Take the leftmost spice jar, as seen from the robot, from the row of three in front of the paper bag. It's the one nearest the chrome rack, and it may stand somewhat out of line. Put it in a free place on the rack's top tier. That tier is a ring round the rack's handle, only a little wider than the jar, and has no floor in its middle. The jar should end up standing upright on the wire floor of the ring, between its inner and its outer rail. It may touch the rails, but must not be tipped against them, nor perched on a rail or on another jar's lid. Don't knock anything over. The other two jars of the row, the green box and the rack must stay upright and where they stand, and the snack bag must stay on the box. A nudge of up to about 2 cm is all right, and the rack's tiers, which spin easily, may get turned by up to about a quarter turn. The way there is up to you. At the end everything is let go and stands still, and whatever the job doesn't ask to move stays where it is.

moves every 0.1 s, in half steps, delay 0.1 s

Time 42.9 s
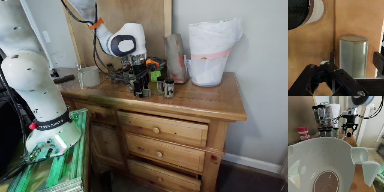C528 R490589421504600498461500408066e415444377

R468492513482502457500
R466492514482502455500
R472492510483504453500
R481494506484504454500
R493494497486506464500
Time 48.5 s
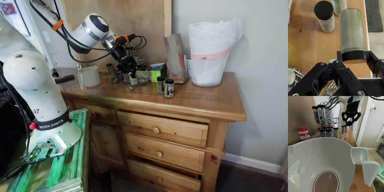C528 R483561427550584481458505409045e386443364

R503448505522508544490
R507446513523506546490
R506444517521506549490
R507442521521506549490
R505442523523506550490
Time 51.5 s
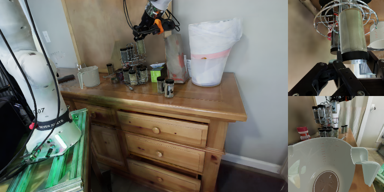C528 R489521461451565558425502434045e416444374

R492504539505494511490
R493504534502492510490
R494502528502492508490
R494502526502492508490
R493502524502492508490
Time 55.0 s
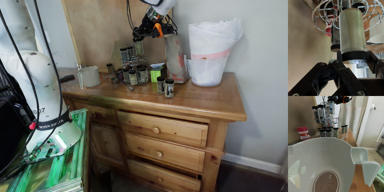C528 R487522466445561558427499432045e419445379

R497518513
R496520511
R498522511
R500524510
R502524510
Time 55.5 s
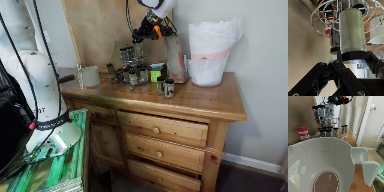C528 R486525467445561558426498432045e419445379

R502526510
R504528509
R505530511
R505530511
R507532511
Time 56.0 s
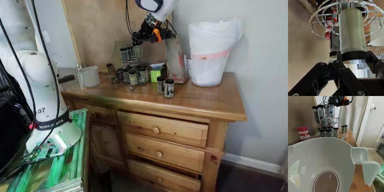C528 R485528466446560558426499432045e419445379

R507532511
R508532510
R509532512
R509532512
R509534512
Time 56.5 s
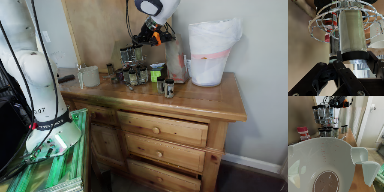C528 R485531466446560558426499433045e420446380

R508532510
R508526510
R508520510
R508516510
R508512510
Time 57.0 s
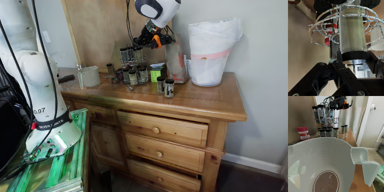C528 R485534467446560558426499432045e421446381

R508512508
R507508505
R507504503
R506500501
R504500501
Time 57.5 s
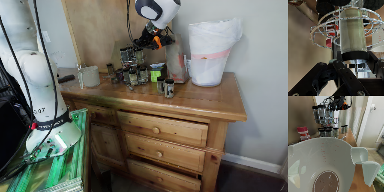C528 R485536468446561558426500432045e421446382

hold
hold
hold
hold
hold
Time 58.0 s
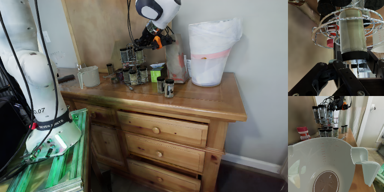C528 R486536468446561558426500432045e422447382

hold
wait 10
R498500498498500500522
R498500498498500500522
R498500498498500500522
R498500498498500500515
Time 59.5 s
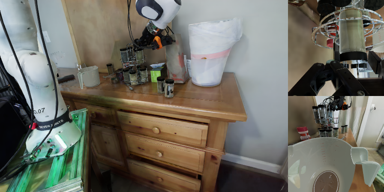C528 R486536468446561558426500432056e422447382

R498498498500500500506
hold
hold
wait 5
R500468498500500500510
R500440498500500500510
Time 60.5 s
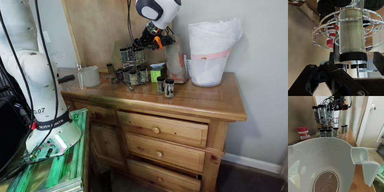C528 R486536468446561558426500432067e422447382

R511402487500500500519
R521376477500502498511
R540380460498502498509
R552396447
R542436460
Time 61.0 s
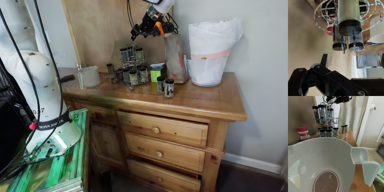C528 R489518465446561558427500432087e419445378

R528472477
R513498495
R505508505
R506508507
R506508507
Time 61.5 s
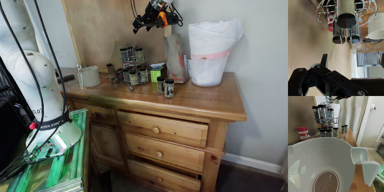C528 R492512460447561559426500433087e420445377

R506506507
R506502507
R503500505
hold
hold
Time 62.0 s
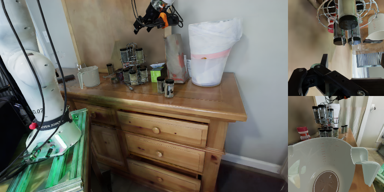C528 R493513461446561558426499432087e421446378

hold
hold
hold
hold
hold
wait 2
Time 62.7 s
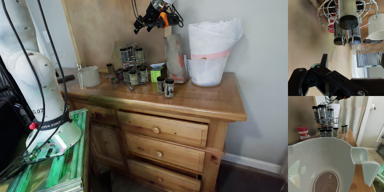C528 R493513461446561558426499432087e421446378

hold
hold
hold
hold
hold
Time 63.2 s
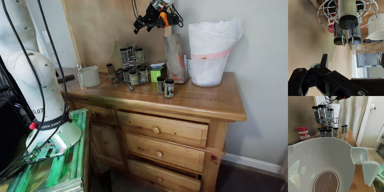C528 R493513461446561558426499432087e421446378

hold
hold
hold
hold
hold
